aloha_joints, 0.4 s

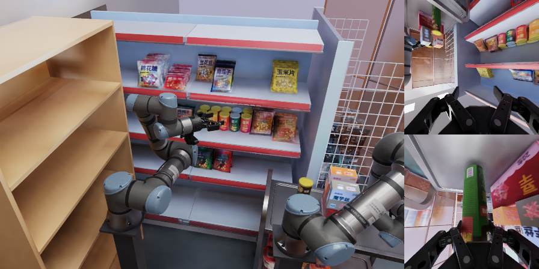R joints -147 -145 -116 32 145 135, 382 -807 205, 89 12 -45, -14 99 -1, 67. L joints -97 -190 125 -303 -50 5, 401 4 559, 68 -73 -11, 73 68 0, 88. Camera -843 -132 1272, 83 14 -54, 17 -99 0
[-1.684, -3.319, 2.190, -5.289, -0.866, 0.079, 1.00, -2.574, -2.537, -2.032, 0.557, 2.523, 2.359, 0.77]

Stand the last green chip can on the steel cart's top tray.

[-1.684, -3.319, 2.190, -5.289, -0.866, 0.079, 0.99, -2.571, -2.547, -2.032, 0.570, 2.509, 2.366, 0.31]
